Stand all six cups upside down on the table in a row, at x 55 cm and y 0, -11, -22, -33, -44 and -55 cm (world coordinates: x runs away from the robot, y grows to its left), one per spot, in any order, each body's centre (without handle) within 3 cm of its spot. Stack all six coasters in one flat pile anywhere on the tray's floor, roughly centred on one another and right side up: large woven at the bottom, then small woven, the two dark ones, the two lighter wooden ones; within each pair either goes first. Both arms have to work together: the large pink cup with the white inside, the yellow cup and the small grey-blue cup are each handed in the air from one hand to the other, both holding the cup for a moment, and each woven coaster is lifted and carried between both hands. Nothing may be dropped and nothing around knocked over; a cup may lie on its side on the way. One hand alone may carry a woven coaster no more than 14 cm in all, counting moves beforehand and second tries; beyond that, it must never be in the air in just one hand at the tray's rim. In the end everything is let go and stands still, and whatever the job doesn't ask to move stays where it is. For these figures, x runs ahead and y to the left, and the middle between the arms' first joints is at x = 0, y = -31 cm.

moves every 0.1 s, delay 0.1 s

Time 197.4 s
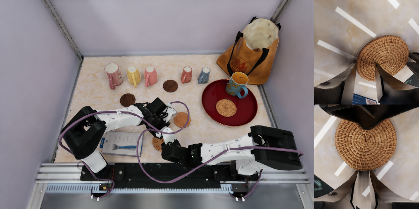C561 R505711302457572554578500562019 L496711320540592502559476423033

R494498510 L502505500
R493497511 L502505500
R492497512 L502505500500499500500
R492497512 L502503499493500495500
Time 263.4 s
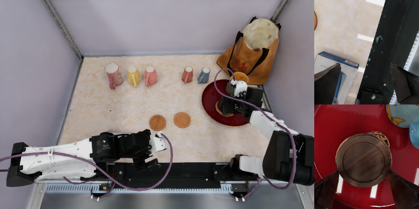C561 R588702355489571570599500516085 L485685289558580515526500403086

R500505500
R500507500
R500510500
R500511500
R500513499
R499515498
R499515497
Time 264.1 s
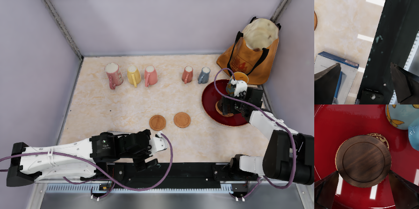C561 R588702356489570571599499516085 L485685289558580515526500403086

R499513497
R499511497
R499510497499500500514
R499510497
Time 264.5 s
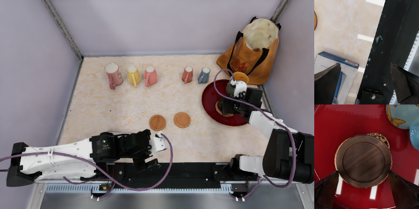C561 R588703356489570570599499516085 L485685289558580515526500403086

R499510497
R500509497
R500505496
R501500496
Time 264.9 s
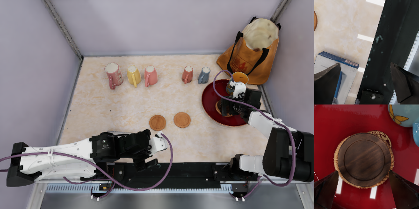C561 R588705355489571570599500516086 L485685289558580515526500403086

R501496494
R502494492
R503490488
R503487485
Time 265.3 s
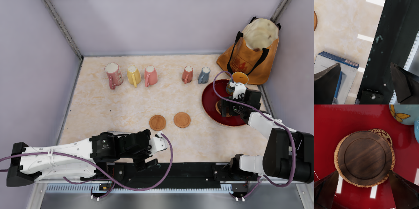C561 R587705355489570570599499516086 L485685289558580515526500403086

R503481482
R503476479
R497478479497498501500
R491478482497496501500
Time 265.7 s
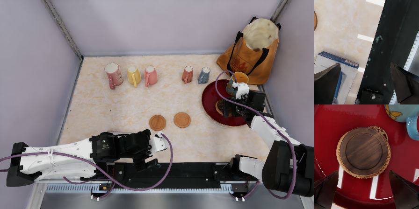C561 R588700351490569571599498515086 L485685289558580515526500403086

R478485485497494501500
R469490487496492501500
R459495486496490500500
R458499484496492500500
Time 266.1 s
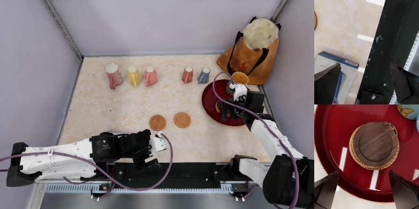C561 R582697347485571569598498522086 L485685289558580515526500403086

R463501484496494500500
R464504482495496500500
R465508480494497499500
R463510479493496499500
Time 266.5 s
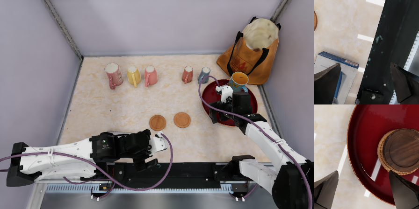C561 R567696344477572566594498534086 L485685289558580515526500403086

R475508483494499499500
R477507484494499499500
R475509484494499498500
R466510482494497498500
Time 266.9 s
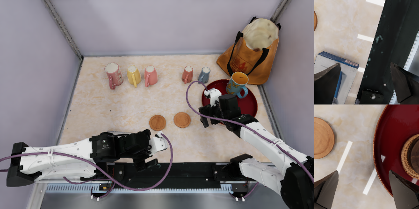C561 R556698340473574562591499541086 L485685289558580515526500403086

R474508486495498498500
R475505489496499499500
R473502492497499499500
R470500493498498499500
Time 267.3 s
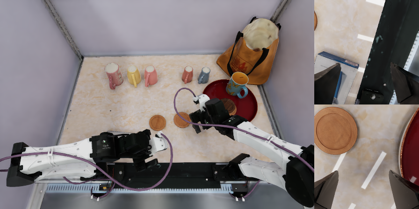C561 R546702334470578555587499549086 L485685289558580515526500403086

R467498497499497500500
R472494504501500502500
R474494508502501502500
R480493508502501503500
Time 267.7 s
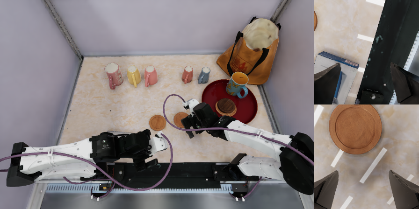C561 R537706329469581549584499555086 L485685289558580515526500403086

R484494510503502503500
R487494512503502503500
R487496512503502502500
R488497511503501502500
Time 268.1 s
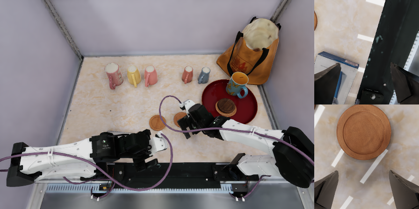C561 R533708329468581548583500555086 L485685289558580515526500403086

R489495511503501502500
R490494512503502503500
R491496512503502503500
R492496511503502502500
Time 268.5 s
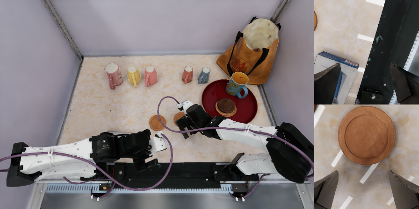C561 R532710330468581548583500556086 L485685289558580515526500403086

R493495510503502502500
R495493508502502502500
R496493507502502502500
R497493506
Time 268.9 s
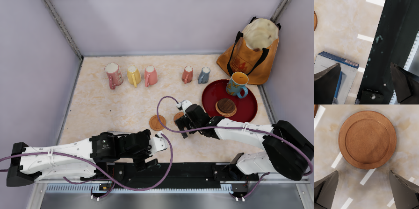C561 R531710331467581549583500556086 L485685289558580515526500403086

R497493506
R497493506
R497493505
R498495504
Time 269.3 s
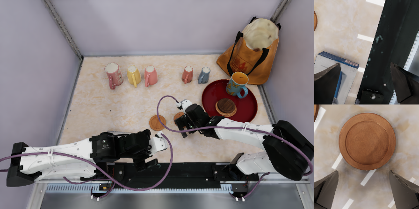C561 R530710332467580550584500555086 L485685289558580515526500403086

R500498501
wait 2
R501503503
R501506506499501499500
R500508507
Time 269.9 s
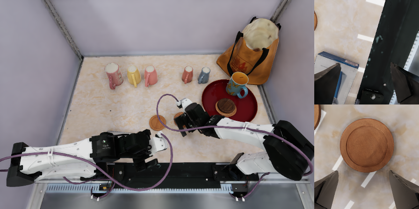C561 R530709333467579551584500554086 L485685289558580515526500403086

R499510507
R499507507
R498505507
R497503508
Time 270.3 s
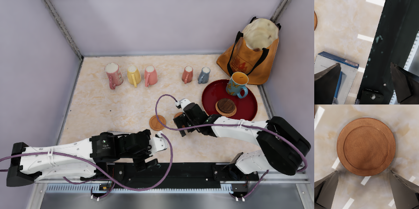C561 R529712334469581550584500554086 L485685289558580515526500403086

R497504508
R497504508
R497504509
R498504506
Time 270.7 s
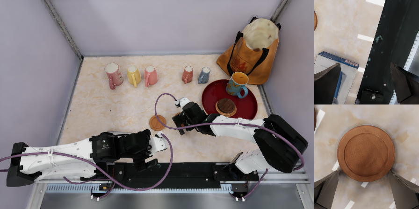C561 R528712336468580551585500553086 L485685289558580515526500403086

R498504506
R498504505
R498504506
R498504506
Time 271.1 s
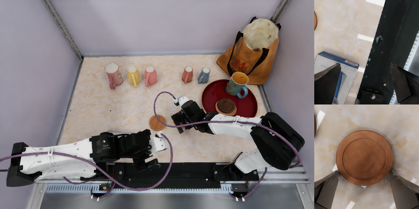C561 R527712338468580552585500553086 L485685289558580515526500403086

R499504504
R500504502
R501504500500498500460
R501503500500498500460
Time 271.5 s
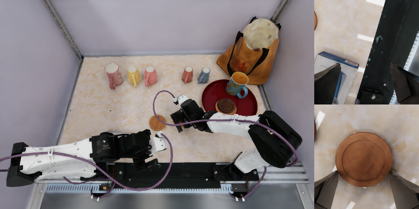C561 R526712339468579552585500552086 L485685289558580515526500403086

R501503500500498500460
R501503499500498500460
R501503499499499500460
R501503498
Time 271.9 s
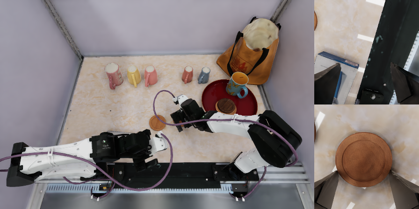C561 R526712340468579552585500553086 L485685289558580515526500403086

R502503498
R502503497
R502503497
R502503497
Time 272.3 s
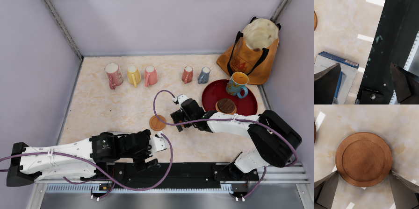C561 R526712340467579552585500553086 L485685289558580515526500403086

R502503497
R502503497
R502503497
R502503497
R502503497
R502503497
R502497497
R502492497
R502480497
R503469497
R509462501500501500490
R512457508502503501490
R523458514503505502490
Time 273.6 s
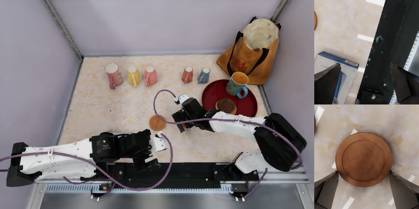C561 R529708338470582549585500553086 L485685289558580515526500403086

R532462515503507501490
R528468512503505501490
R528469512503505501490
R528469512503504502490
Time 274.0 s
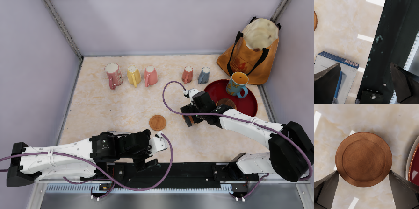C561 R539702341474582552589499545086 L485685289558580515526500403086

R534467515503505502490
R525469514504503502490
R524470514505503502490
R526473513505502501490
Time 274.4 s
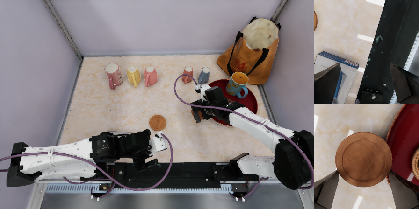C561 R550698344479582553593500537086 L485685289558580515526500403086

R534473515505504501490
R528473515505504501490
R527475516506503501490
R528478516506502502490
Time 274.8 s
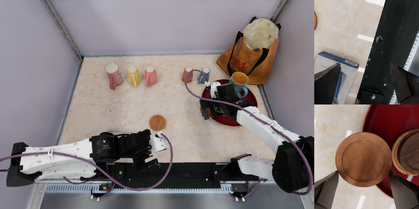C561 R561696346483583554595500530086 L485685289558580515526500403086

R535480517505504502490
R527480516506503501490
R525482516506502501490
R526485517506501500490
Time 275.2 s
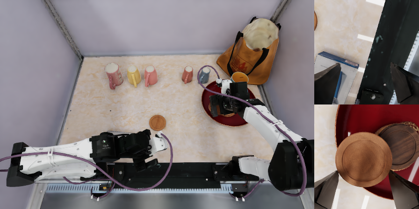C561 R572696348487582555597500523086 L485685289558580515526500403086

R527487518505502501490
R529490520505503500490
R522490521506501500490
R518489522508500500490
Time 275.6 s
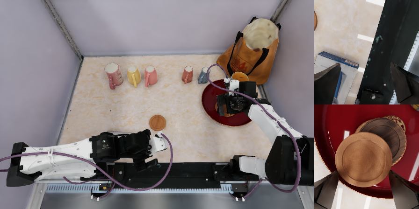C561 R582698349489584554598501518086 L485685289558580515526500403086

R513486521509500500490
R508487520509499500490
R504490518508498500490
R504494516507498500490
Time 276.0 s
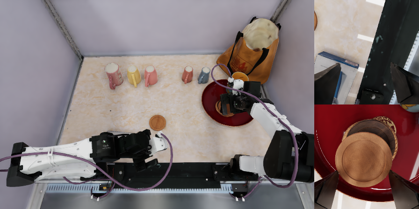C561 R586700351490583555599501516086 L485685289558580515526500403086

R504496514506499500490
R503496512506499500490
R502499510505499500490
R501501508504499500490
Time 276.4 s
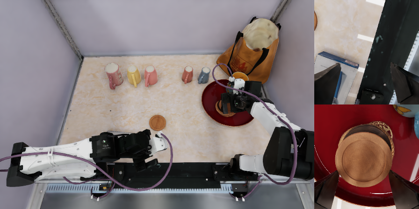C561 R587701353490582557599501515086 L485685289558580515526500403086

R500500508504499500490
R499497508504499500490
R499494508505499500490
R499493508505499500490
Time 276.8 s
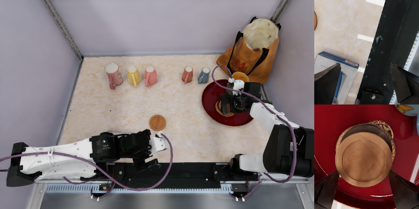C561 R587703353490582556599501515086 L485685289558580515526500403086

R499493507504499500490
R499493506504499500490
R499493506504499500490
R499493505503499500490
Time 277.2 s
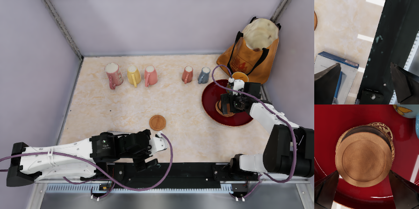C561 R587702354490581558599501515086 L485685289558580515526500403086

R500494504
R500495502
R500495502
R500495502
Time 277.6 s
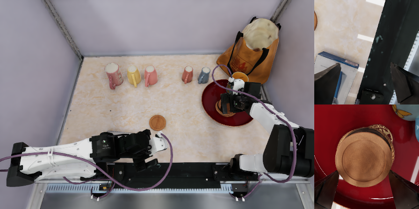C561 R587702354490580559599501516086 L485685289558580515526500403086

R501496502
R500496502
R500497502
R500498502
R500498502
R501498502
R501498502
R501498501
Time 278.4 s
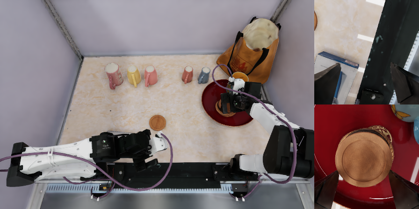C561 R587701354490580559599501516086 L485685289558580515526500403086

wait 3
R500503499
R500506499
R500508499
R500511499
R500513499
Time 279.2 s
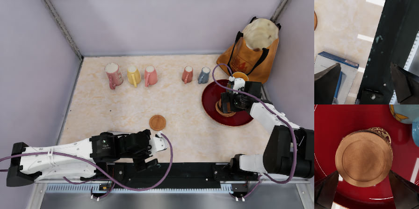C561 R587701355490579560599500516086 L485685289558580515526500403086

R500515498
R499516496
R499518494497500500490
R499518492496500500490
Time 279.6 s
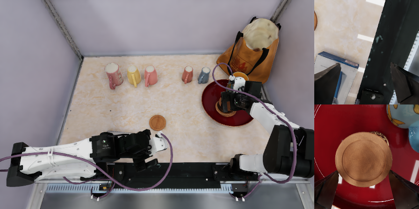C561 R588700357490578562599499516086 L485685289558580515526500403086

R499518491496500500490
R499518491496500500514
R499518491496500500500
R499516492496500500500
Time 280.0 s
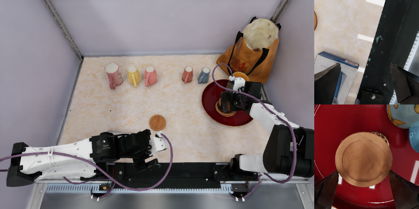C561 R588702356490578562599499516086 L485685289558580515526500403086

R500508496
R501501497
R501497497
R502496493
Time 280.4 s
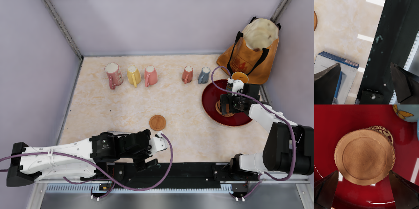C561 R587704355490580560599500517087 L485685289558580515526500403086

R502494491
R502490487
R503487485
R502480481
R502476478
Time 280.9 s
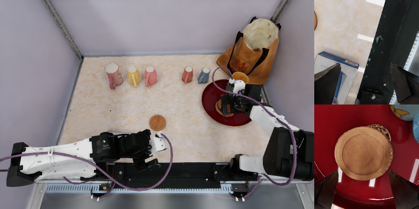C561 R588702353491578561599499516087 L485685289558580515526500403086

R496477478497499501500
R491477482497498502500
R479483486497495502500
R470488489498493502500
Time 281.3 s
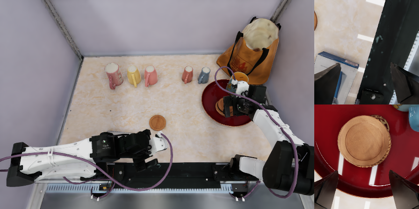C561 R588697348491579560599499516087 L485685289558580515526500403086

R458492489499491502500
R455494488499492501500
R461498487499495501500
R463503484497496501500
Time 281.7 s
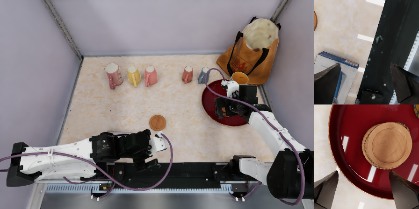C561 R577695347483578560596499528087 L485685289558580515526500403086

R464506484497497500500
R461505485498496500500
R472502490
R473500492500499501500
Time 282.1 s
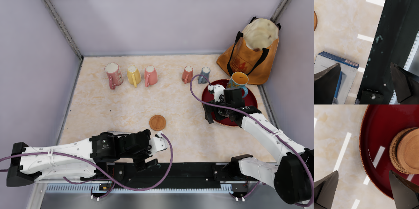C561 R562697342476580555592500540087 L485685289558580515526500403086

R471500494501499501500
R462501492501496501500
R470502493
R472504494499499500500
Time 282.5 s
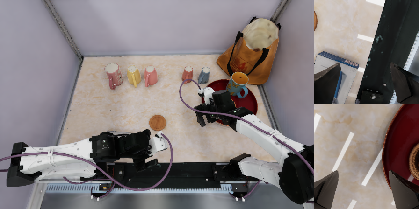C561 R551697339471579553588500548087 L485685289558580515526500403086

R470503495500499500500
R461503493500497500500
R468499496
R469495500502499501500
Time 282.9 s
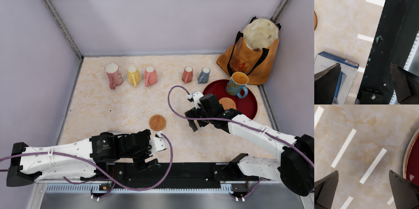C561 R540701335468581548583500555087 L485685289558580515526500403086

R466492504503499502500
R456491503504496502500
R463489503504497503500
R463489504504498504500
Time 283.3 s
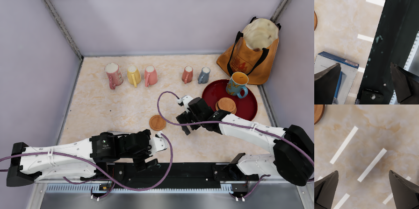C561 R531703332465582545579500561087 L485685289558580515526500403086

R462488504504498504500
R452490502503496503500
R447491498503494503500
R448491499503495503500
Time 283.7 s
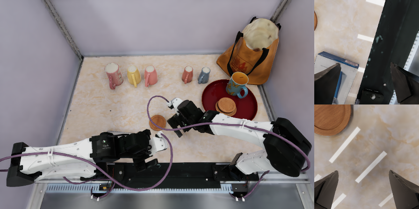C561 R520704330461582542574500568087 L485685289558580515526500403086

R457490501503497503500
R462492503503498504500
R468494505503499504500
R471496506503499503500
